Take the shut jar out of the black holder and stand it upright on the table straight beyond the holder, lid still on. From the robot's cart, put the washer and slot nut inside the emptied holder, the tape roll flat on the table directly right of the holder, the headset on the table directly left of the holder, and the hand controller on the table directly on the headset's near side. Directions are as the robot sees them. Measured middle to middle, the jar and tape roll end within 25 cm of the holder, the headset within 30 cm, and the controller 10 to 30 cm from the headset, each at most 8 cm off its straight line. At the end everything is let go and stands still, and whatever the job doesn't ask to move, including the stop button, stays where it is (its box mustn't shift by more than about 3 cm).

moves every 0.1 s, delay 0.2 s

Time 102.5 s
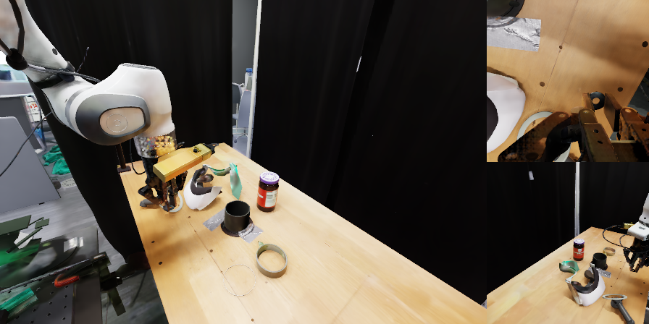C527 R452594358503600504444505418019e399449289

R542506514498508501490
R544508515498509501490
R545510517498509501490
R551510519498511502490
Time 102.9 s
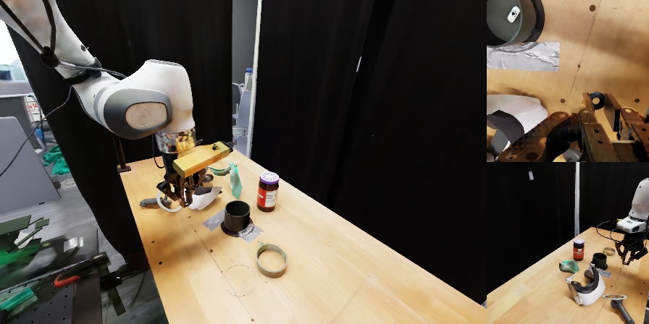C527 R463592360503600503438504422019e403450293

R542510516498509501490
R545510516498510501490
R547511517498511501490
R552511519497512501490
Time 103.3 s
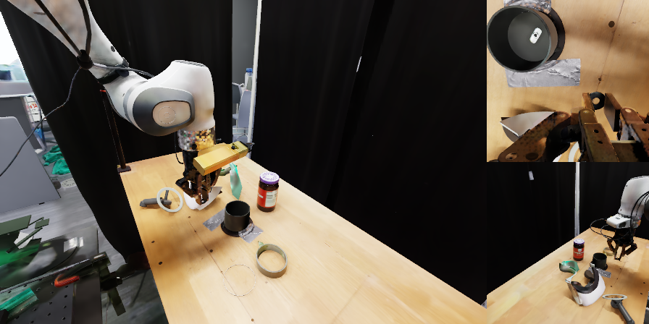C527 R475592364502600503432503427019e409453298

R543511516497510501490
R543520516497510501490
R542529515498510501490
R543535515498510501490e538531530
